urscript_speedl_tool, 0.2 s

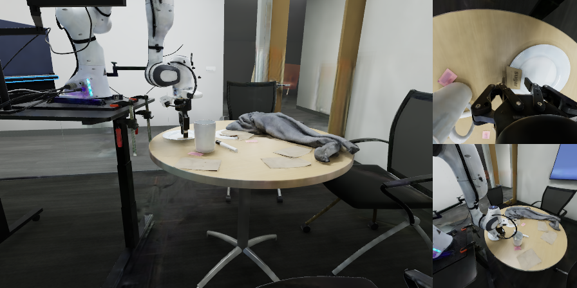R -149 300 1130, -1 100 2, -30 -2 95, 58. Camera 332, 0 29 96, 100 0 0

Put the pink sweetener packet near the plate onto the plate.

speedl(in_tool([0.001, 0.000, -0.002, 0.00, 0.00, 0.00]), a=5)
rq_move(87)
